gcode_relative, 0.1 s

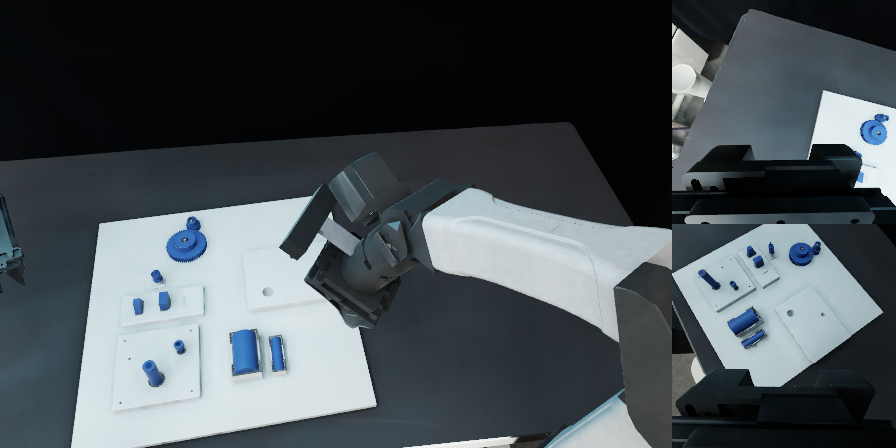R 260 -86 81, 27 39 -88, 84 -55 1, 28. L 353 358 110, 41 13 -90, 30 -95 0, 24. Camera -115 0 707, 64 -10 -76, -15 -99 0

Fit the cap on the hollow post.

T1 G91 G1 X0.0 Y0.2 Z-0.3
T2 G91 G1 X0.0 Y0.0 Z0.0 A0.0 B0.0 C0.0 S24.5
